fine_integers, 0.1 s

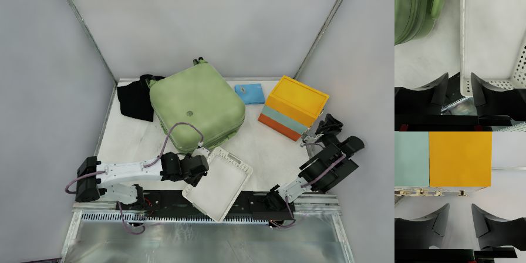R 338 -552 184, 98 21 -5, 6 -1 100, 49. L 96 52 115, 38 -26 -89, -58 -81 0, 50. Camera -161 2 956, 49 3 -87, 1 -100 -3
33764,-55170,18377,11586,13957,13504,4864,9633,5224,11539,27823,-8955,6806,5021

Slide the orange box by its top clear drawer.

34047,-54408,18362,11292,14197,13710,4850,9638,5205,11565,27816,-8951,6811,4984
